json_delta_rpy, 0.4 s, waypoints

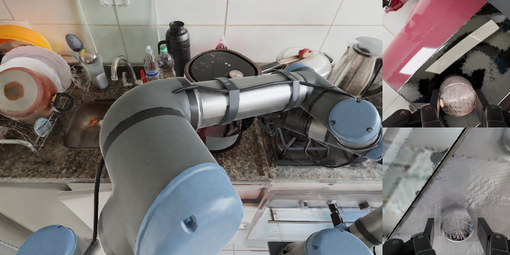R 248 -557 -171, 100 0 1, -1 59 81, 50. L 394 -183 261, 66 70 -26, -64 35 -69, 41. Camera -110 -5 751, 64 1 -77, 1 -100 -1

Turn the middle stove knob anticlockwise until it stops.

{"right": {"position": {"x": -0.4, "y": -6.1, "z": -2.7}, "rotation": {"roll": -26.4, "pitch": 0.3, "yaw": -0.4}, "grip": 0.58}, "left": {"position": {"x": 0.3, "y": -0.7, "z": -2.4}, "rotation": {"roll": -12.4, "pitch": -11.9, "yaw": 6.0}, "grip": 0.44}}
